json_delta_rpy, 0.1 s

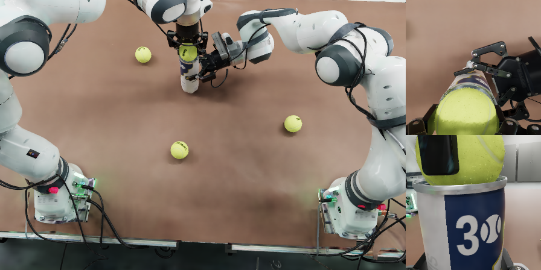R 443 97 123, -34 92 -17, 94 34 -2, 74. L 450 87 226, 0 0 -100, 1 -100 0, 63. Camera -277 14 1124, 40 0 -91, 5 -100 2

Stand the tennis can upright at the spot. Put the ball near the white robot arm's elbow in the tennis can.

{"right": {"grip": 0.41}, "left": {"position": {"x": -0.1, "y": 0.0, "z": 1.7}, "grip": 1.00}}
